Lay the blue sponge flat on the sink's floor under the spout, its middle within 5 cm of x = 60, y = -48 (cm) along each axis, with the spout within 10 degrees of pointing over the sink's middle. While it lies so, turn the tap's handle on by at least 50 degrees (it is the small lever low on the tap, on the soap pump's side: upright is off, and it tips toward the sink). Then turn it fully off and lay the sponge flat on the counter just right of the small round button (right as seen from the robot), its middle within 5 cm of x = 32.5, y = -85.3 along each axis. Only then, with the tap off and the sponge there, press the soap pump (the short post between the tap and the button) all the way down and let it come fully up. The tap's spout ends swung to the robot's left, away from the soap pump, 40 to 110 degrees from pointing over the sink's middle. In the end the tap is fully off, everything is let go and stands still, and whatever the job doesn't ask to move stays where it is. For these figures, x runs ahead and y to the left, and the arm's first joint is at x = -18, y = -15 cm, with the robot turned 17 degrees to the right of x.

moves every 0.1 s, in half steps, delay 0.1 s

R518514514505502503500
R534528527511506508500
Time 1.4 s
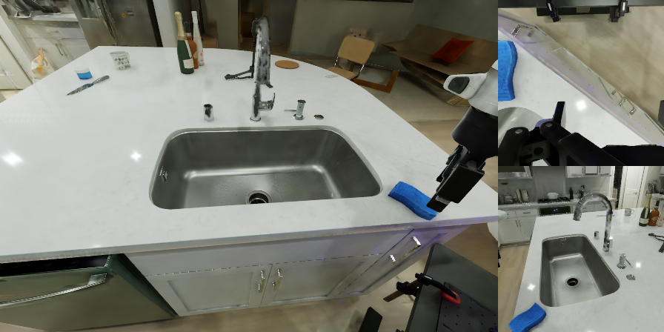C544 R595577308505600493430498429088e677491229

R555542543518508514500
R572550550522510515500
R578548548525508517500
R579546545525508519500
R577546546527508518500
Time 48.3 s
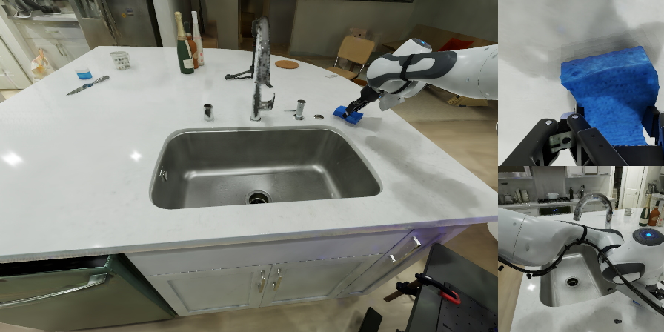C544 R624618461480592534417503444054e643539321

R497512505499504506490
R497514505499504506490
R497510507499504506490
R497506505499504506490
R495504505499504506490
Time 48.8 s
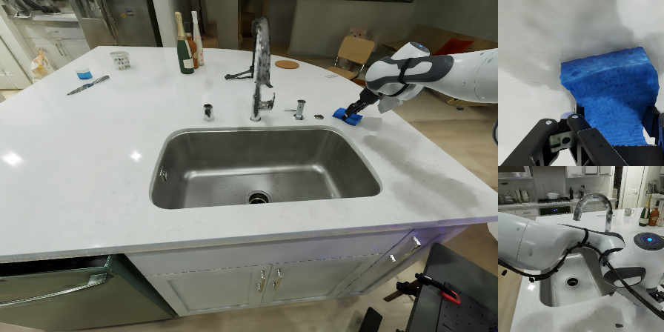C544 R624620462479592533417502444054e643541322

R494502503499504504534
R494502501499504504534
R494502499499504504534
R496500499499504504525
R496498499499504504515
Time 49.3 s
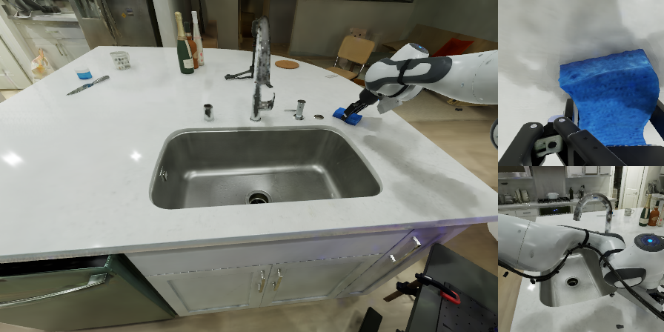C544 R624621462479592533417502444082e643542322

R496496501499504504506
hold
hold
hold
hold
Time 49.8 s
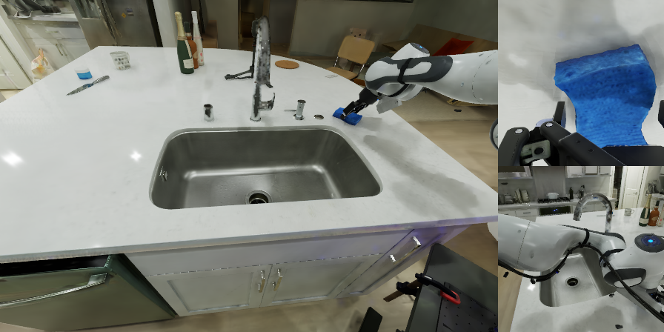C544 R623620462478591534416500446088e643542322

hold
hold
hold
hold
hold
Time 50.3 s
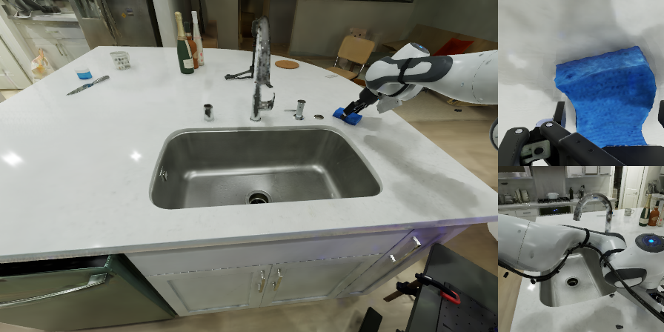C544 R624620462478592533416500446088e643541322

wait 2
R505478491
R510454482
R498418470502502502460
R482390458505502503460
R445386451509506505460
R414394450511508507460
R403420455513510508460
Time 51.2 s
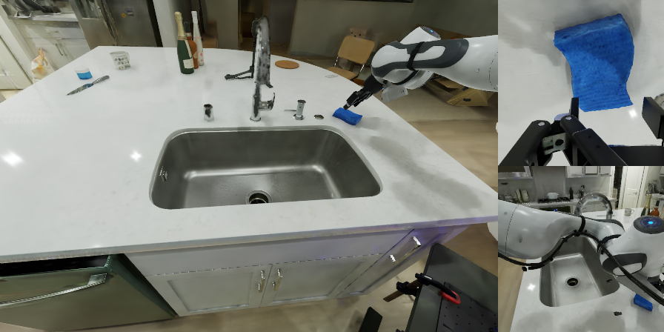C544 R618603461476589539415500447053e641534318

R406442461513510506460
R422458467513510504460
R429468472513510504468
R428470476513510504478
R428472478513510504488
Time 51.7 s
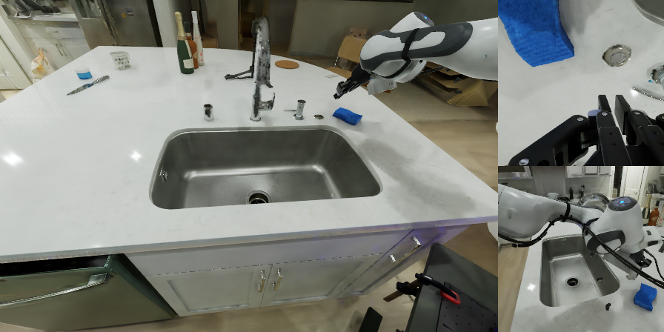C544 R599593459473584547412499452001e634527312

R422478481512510502500
R421484483514510502500
R421490487514510502500
R428498490514508500500
R437504495512508498500
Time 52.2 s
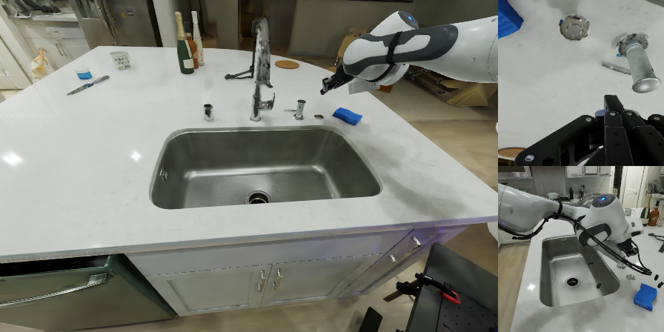C544 R581590458471580553410497456000e628527310

R449506499512508498500
R460504504512506496500
R469502507512504496500
R475498510512504496500
R479498511510504497500
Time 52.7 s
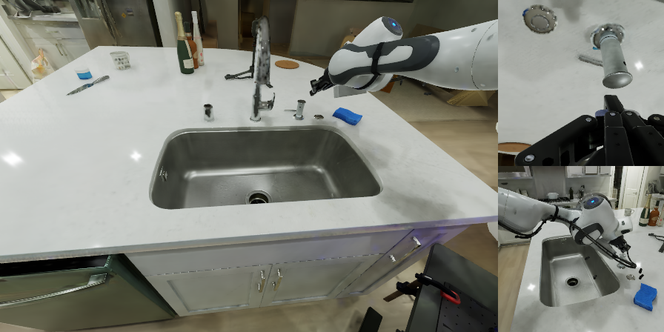C544 R572591457472577557409497459000e623529309

R481498511510504497500
R481498509510502497500
R481498509510502497500
R481498509510502497500
R487496508509502495500
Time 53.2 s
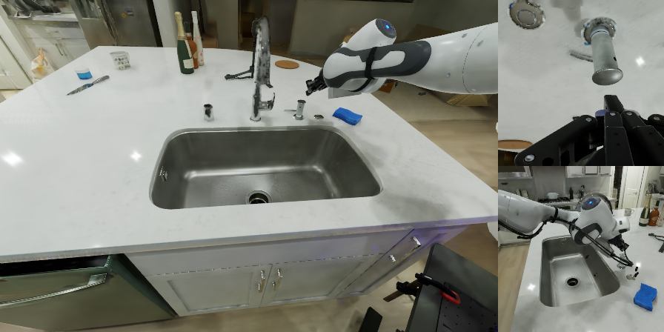C544 R568591457472576558408496460000e622531309

R493496507509502495500
R497496507507502495500
R501496506507502495500
R501496506507500495500
R501498506507500495500
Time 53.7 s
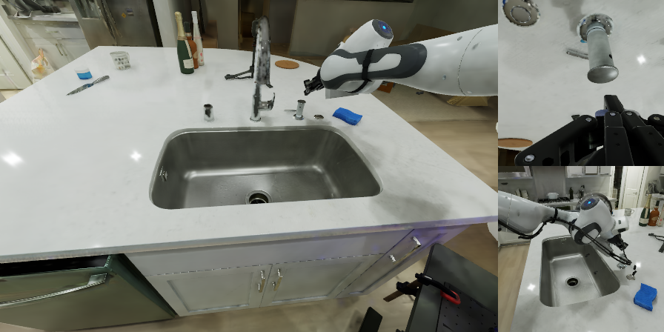C544 R567591458473576559408498461000e621532309

R501500504506500497500
hold
hold
hold
R501500496
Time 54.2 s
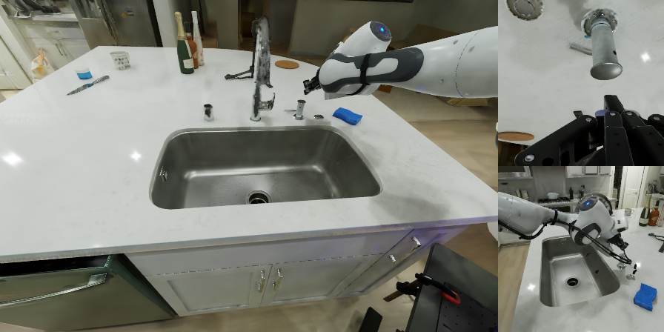C544 R567591459474574561408500461000e621532309

R501500496
R501500496
R501500496
R501500496
R501500496
R501500496
R499498496
R499498496
R499496496
R499496496
R501496496
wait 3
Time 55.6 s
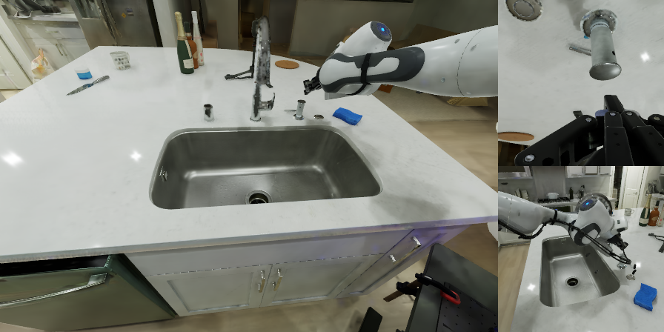C544 R567590458474575561408500461000e621532309

hold
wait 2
R495518511
R493536521
R491550523
R494558527
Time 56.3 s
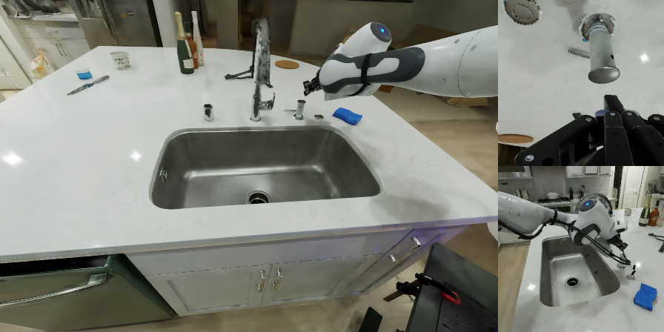C544 R567593458474576560408499461000e621532309

R494564527
R493566525
R493548523
R493548521
R496558517
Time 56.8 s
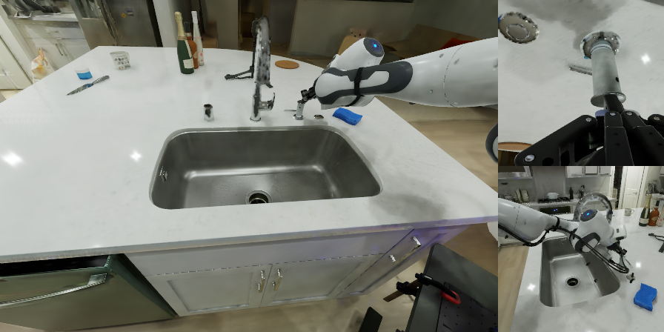C544 R567600459474575561408499461000e620535311

R496570515
R498574512
R499576510
R501580508
R501586506495498495500
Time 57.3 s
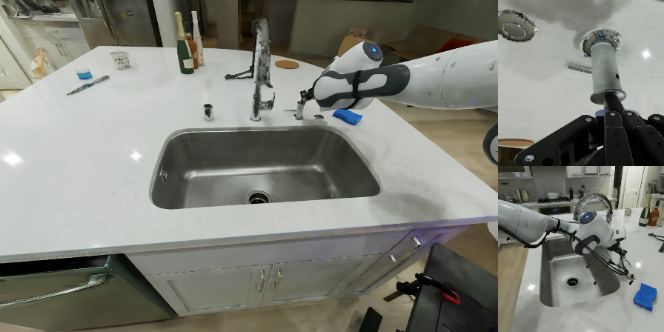C544 R566601460473573563408499462000e620536311

R503592504495498495500
R503598504493498495500
R502604502493498495500
R504604501493498495500
R504604499491498495500
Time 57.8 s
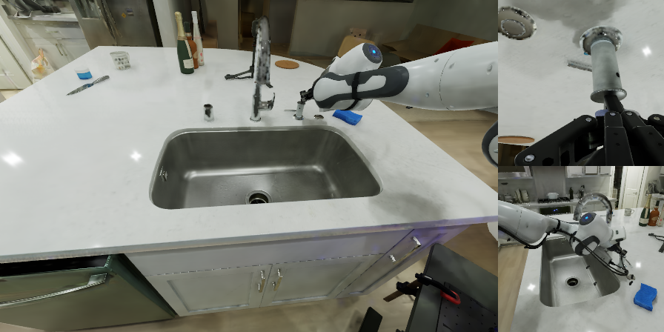C544 R566601460473572564408499462000e620537311

R504604499491498493500
R506604497491498493500
R506604497491498493500
R506604497489498493500
R506604497489498493500
R506604497489498493500
R504578499489496493500
R504552499489496493500
R504514501489498493500
R503478504489498493500
R500442498491496495518
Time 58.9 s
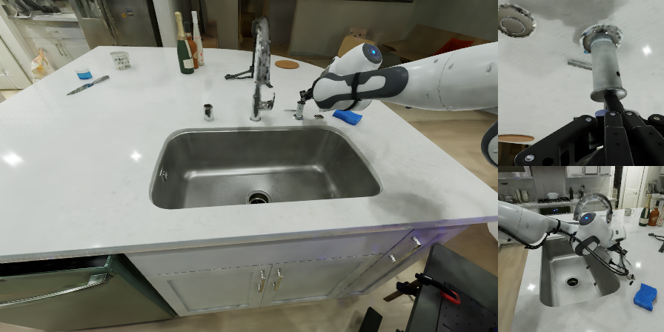C544 R566600460473572564408500461000e621536311

R497414494493498497518
R487400467500494500515
R479392440505490503500
R471400409507486505500
R470404389509484505500
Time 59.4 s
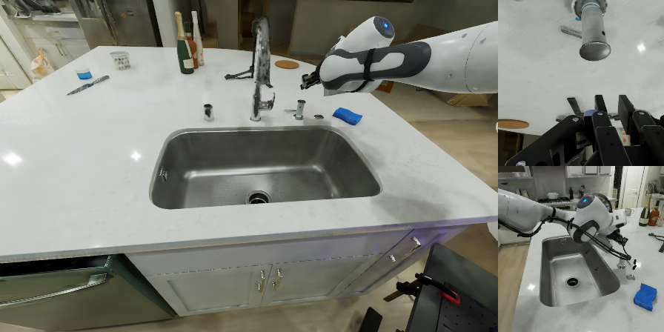C544 R562581456469570565410499457018e623526306

R473410379511482507500
R478412374511482507500
R482412373511482507500
R486412375511484508500
R485410379511484508500
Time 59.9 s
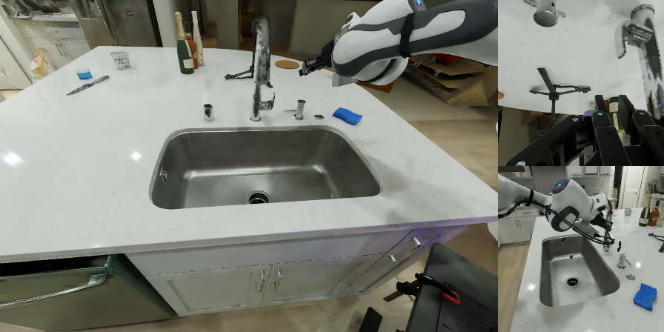C544 R553561436458561567415499447018e628508292

R485412383513484508500
R475412393514484510500
R465414400514484512500
R448418417514484512500
R436424434516484514500
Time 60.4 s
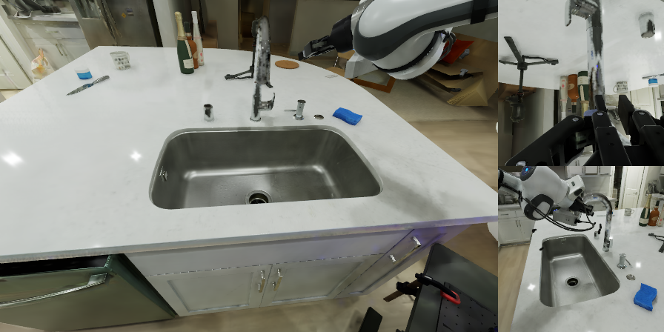C544 R542542414445551566423500436018e635497279

R438440460514486512500
R447458485510490511500
R460474506507494509500
R470478518505498507500
R475478526503500508500
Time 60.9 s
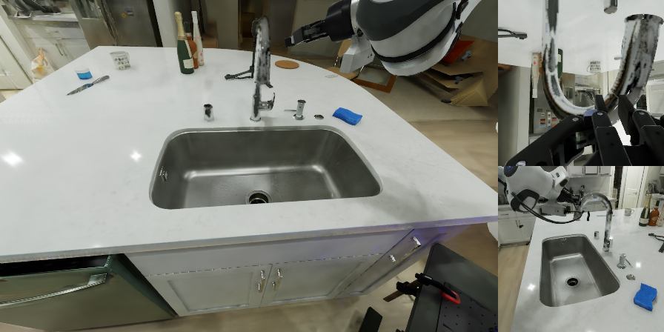C544 R530533403437543564429501429018e636495275

R476482532503500508500
R477484534503500508500
R477488536503500508500
R479490539503502508500
R484492543501502508500
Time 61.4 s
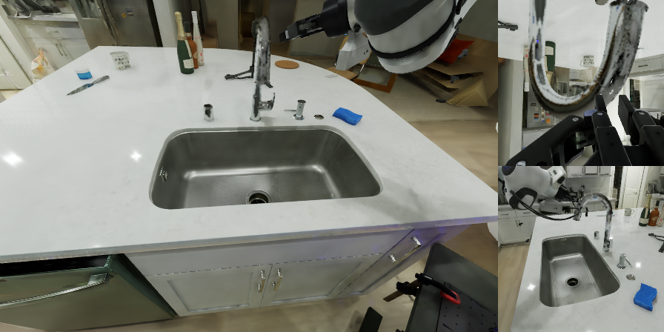C544 R526530401435541563431502428018e635495274

R484492543501502508500
R486494542501502508500
R490496542501502508500
R496498543499504506500
R498498545499504506500
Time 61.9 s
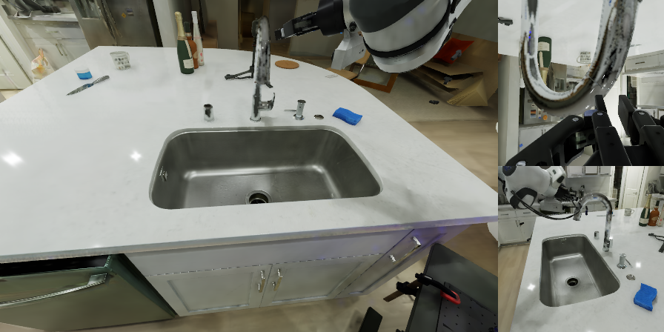C544 R523529400433540563432502427018e634496276

R500498544499504506500
R500500544499504506500
R500498540499504506500
R498492531
R496486517
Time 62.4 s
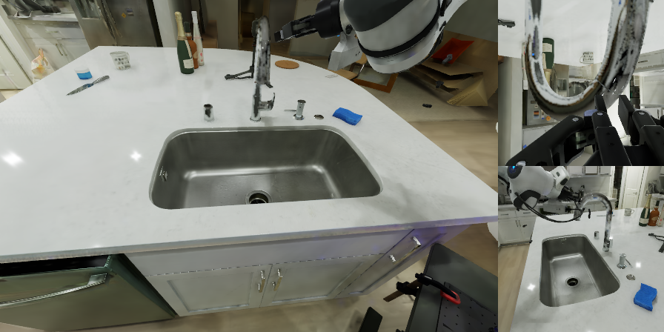C544 R524531405434539564431500428018e633498278

R497484507
R500488498
R501494494
R501500494
R501502492
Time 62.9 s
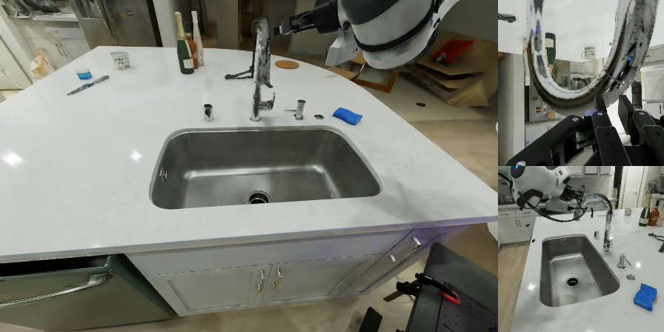C544 R523529407433538564430499428018e632499280

R501502492
R501502492
R492508499
R483512507
R476516514
R469516521502500500500
R465512523
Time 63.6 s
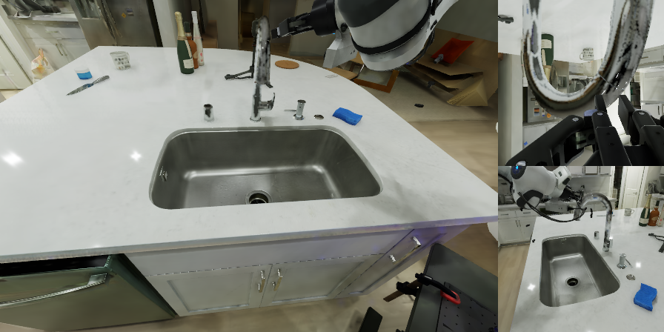C544 R521530406433538564431500428018e631499280

R465508523
R465504523505502503500
R467500521505502503500
R461500522505502505500
R455500525505502505500
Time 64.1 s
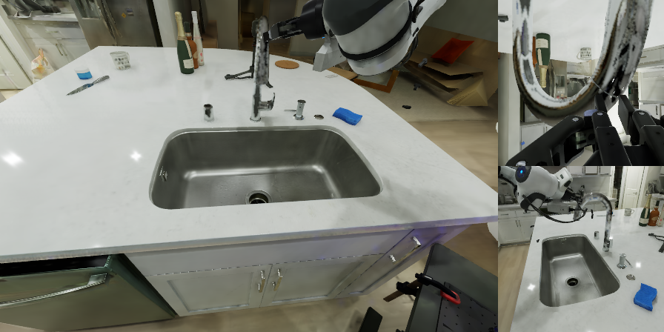C544 R516532407432537563432500427018e628502282

R437502529507504507500
R422504533509504509500
R411506539512504510500
R408508546512504512500
R409508553512504512500
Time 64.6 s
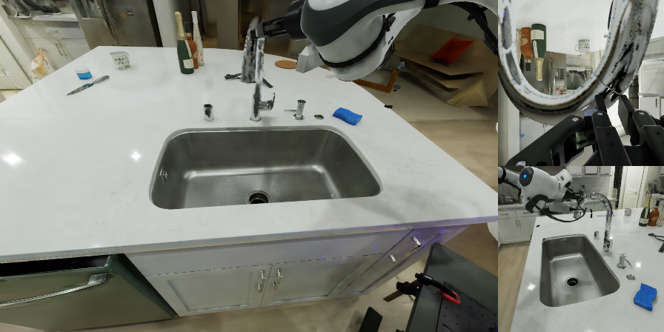C544 R505531410431532565431500427018e620508286

R415508559512504510500
R434506550509504509500
R445506550509502509500
R452506547507502507500
R456504547507502507500
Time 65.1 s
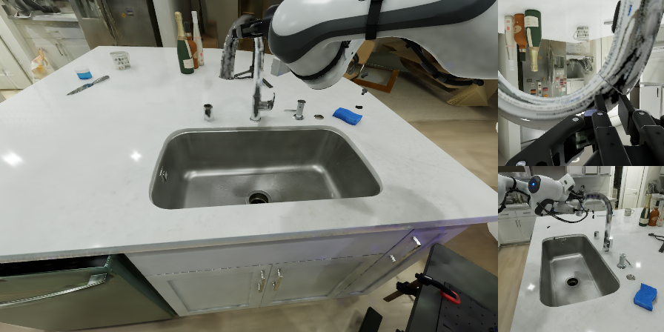C544 R495532415430525567431500428018e611519291

R461504540507502505500
R464506533505502503500
R468506529505500503500
R471506526
R473506526
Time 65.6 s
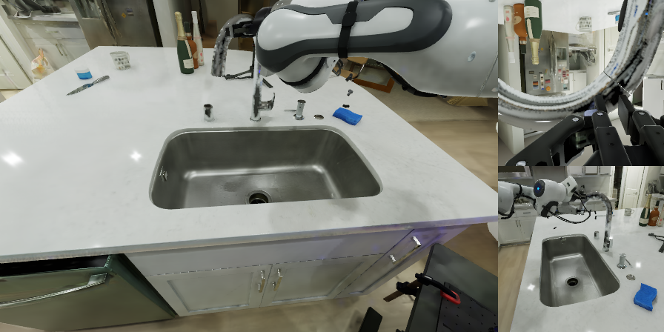C544 R490532420431521569430500429018e606528294

R473506526502500502500
R477506523
R480508519
R486508514
R490508512
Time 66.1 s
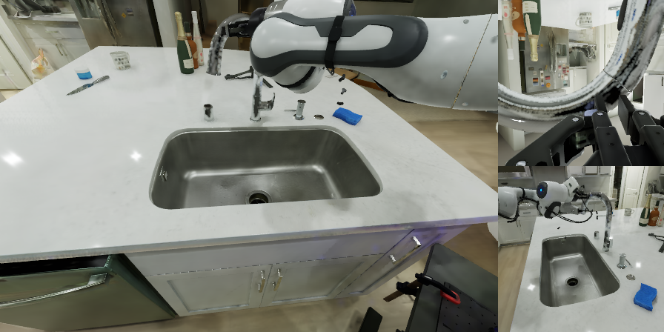C544 R488532422431519569429500429018e603534296

R491508509
R493508509
R495508507
R497508505
R499508504
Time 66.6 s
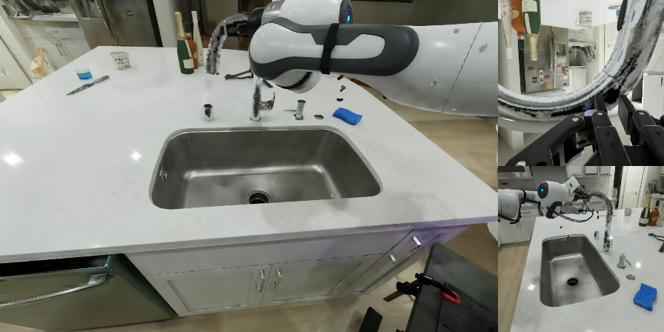C544 R487532423430519569430501429018e602537297

R500508502
R502504502
hold
hold
hold
R521494481500500500540
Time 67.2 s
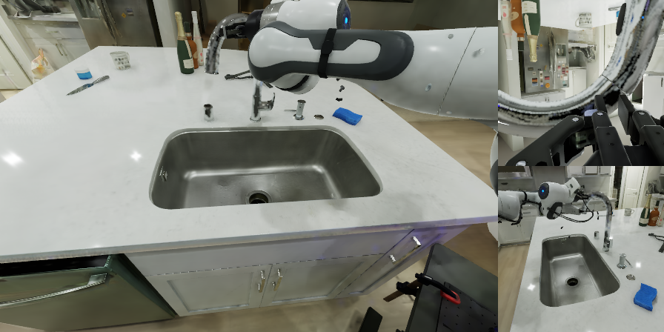C544 R486533423430520569430500429018e603537297

R541488464500500500540
R559484445500500500540
R563478430500500498540
R557478419501498494540
R551482416501498492537
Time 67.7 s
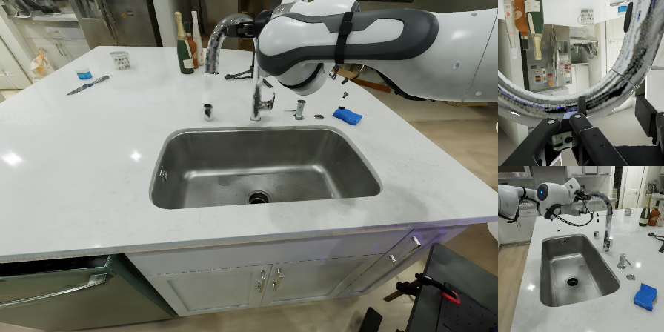C544 R493530421430518570429497430061e608528297

R543490421503498492527
R540496430503498492517
R538500440503500492508
R535500447503500492500
R531496449505500493500
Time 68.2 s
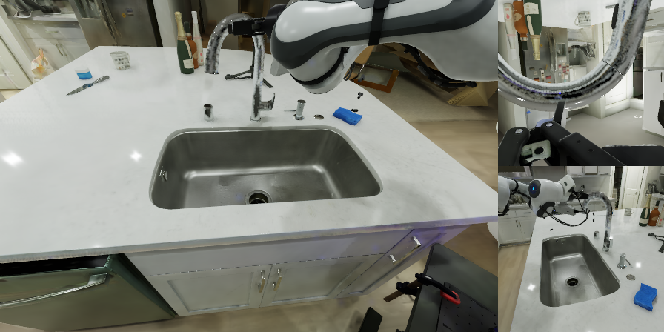C544 R498529415430519569430497429088e616518294

R529494451505500495500
R530492453505500495500
R528492456505500495500
R522492458505500495500
R519494463505500495500
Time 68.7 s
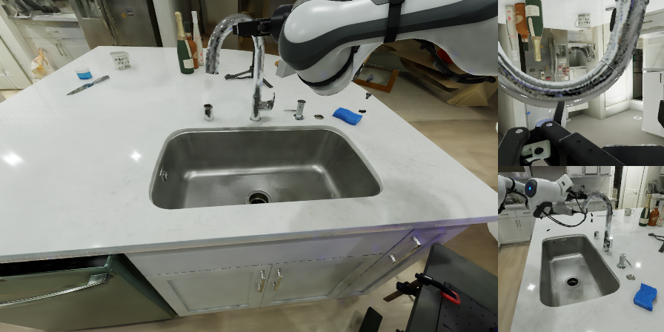C544 R501529412430520568430497429088e619514293

R515494465505500495500
R514494468505500495500
R512494470505500495500
R512492470505500495500
R510498472505500495500
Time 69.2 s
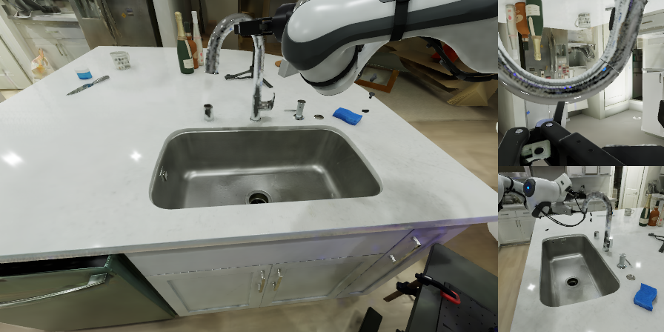C544 R502527411430519569430498429088e620513292

R507510477
R504522485
R503524495
R502518502
R501508504
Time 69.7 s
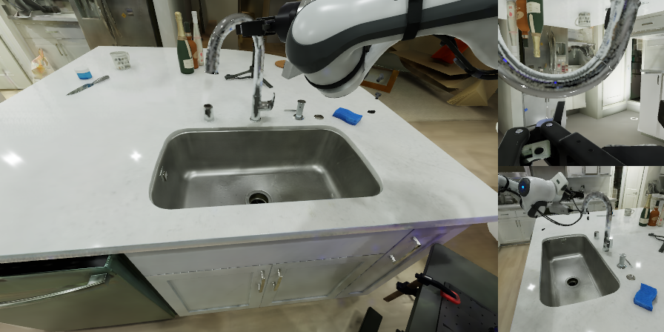C544 R503528407430520569430501429088e622510290

R497498505
R494494503
R494494503
R494494503
R494494503
R494494503
R494496503
R494498501
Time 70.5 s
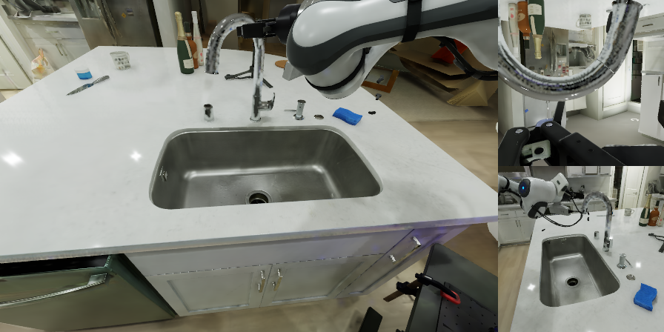C544 R503528408430520569430501429088e622510291

R494500501
R496502503
R499504504
R499504504
R499504504
R499504504
R499504504
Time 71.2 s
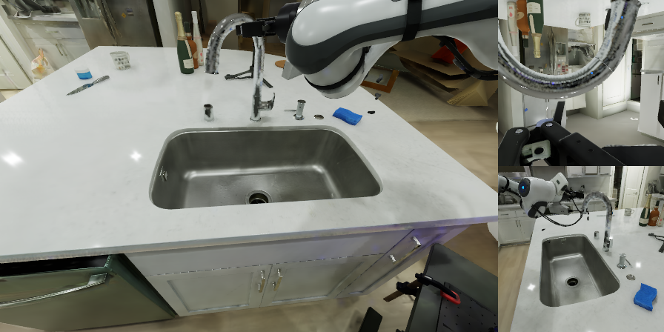C544 R503528407430519569430501429088e622510291

hold
hold
hold
hold
hold
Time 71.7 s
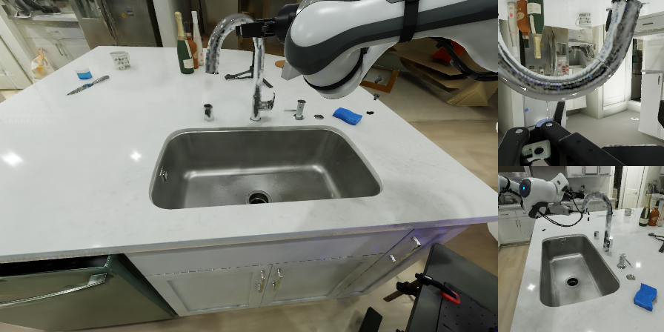C544 R502528408430519569430500429088e621511291

hold
hold
hold
hold
hold
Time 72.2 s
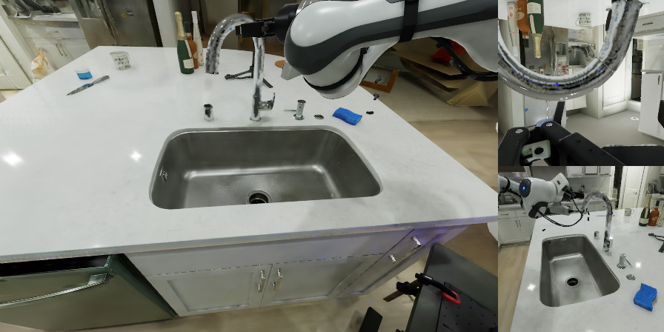C544 R502528408430519569430500429088e621511291

done
